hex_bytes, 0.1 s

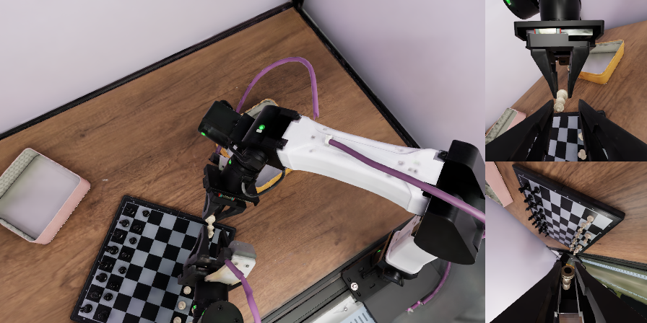R -51 599 110, -48 71 -52, 86 49 -13, 18. L -46 592 71, -2 31 95, 86 49 -14, 33. Camera 750, 1 94 34, 100 -2 0

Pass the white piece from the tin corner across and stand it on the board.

800800800800800800DB880080080080F7FA8069D9
